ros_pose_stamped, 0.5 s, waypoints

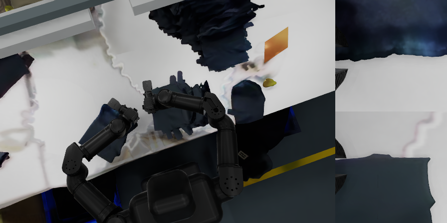R 475 -45 24, 0 -1 -100, -16 -99 1, 22. L 461 91 29, 5 5 -100, 56 -83 -2, 30. Camera 194 -37 1432, 17 -6 -98, -33 -94 0
right_pose: {position: {x: 0.4755, y: -0.0450, z: 0.0244}, orientation: {x: 0.997, y: -0.080, z: 0.001, w: 0.003}}
right_gripper: {position: 0.0217}
left_pose: {position: {x: 0.4609, y: 0.0914, z: 0.0287}, orientation: {x: -0.955, y: -0.294, z: -0.032, w: 0.019}}
left_gripper: {position: 0.0299}

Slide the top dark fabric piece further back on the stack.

right_pose: {position: {x: 0.4769, y: -0.0388, z: 0.0289}, orientation: {x: 0.997, y: -0.082, z: 0.002, w: 0.003}}
right_gripper: {position: 0.0220}
left_pose: {position: {x: 0.4625, y: 0.0937, z: 0.0439}, orientation: {x: -0.954, y: -0.297, z: -0.032, w: 0.018}}
left_gripper: {position: 0.0305}
